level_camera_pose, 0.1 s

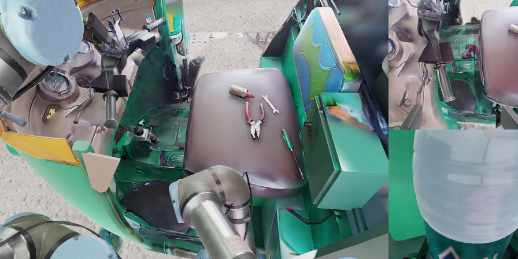R 102 1145 529, 37 47 80, 91 -3 -41, 72. L -252 303 519, 4 87 50, 100 1 -9, 87. Camera 840, -3 74 67, 100 5 0
R526786382537547580591497459072 L437576380504587550600501491087

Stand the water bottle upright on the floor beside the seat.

R526787382537548580591496460033
